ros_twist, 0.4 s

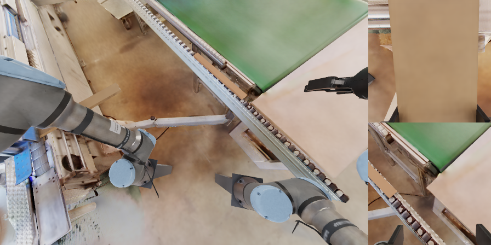R 373 -368 422, 47 -1 -88, 0 -100 1, 87. L 261 842 111, -1 0 -100, 71 70 -1, 82. Camera 80 -4 773, 33 13 -94, 16 -98 -8

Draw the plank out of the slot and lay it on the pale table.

right_twist: {linear: {x: 0.005, y: 0.035, z: -0.002}, angular: {x: 0.01, y: -0.02, z: 0.07}}
right_gripper: {position: 0.087}
left_twist: {linear: {x: 0.002, y: -0.002, z: 0.017}, angular: {x: -0.04, y: -0.05, z: 0.00}}
left_gripper: {position: 0.062}
